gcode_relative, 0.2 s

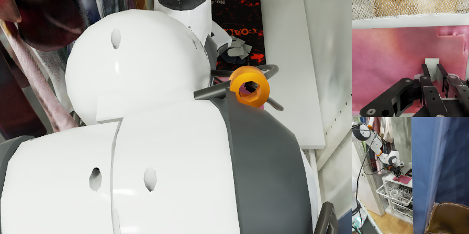R 562 198 24, 1 1 -100, -25 97 1, 17. Camera 149 61 869, 41 15 -90, 31 -95 -2

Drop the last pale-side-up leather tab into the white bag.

G91 G1 X-51.6 Y-33.8 Z6.5 A-0.6 B1.7 C0.2 S0.2
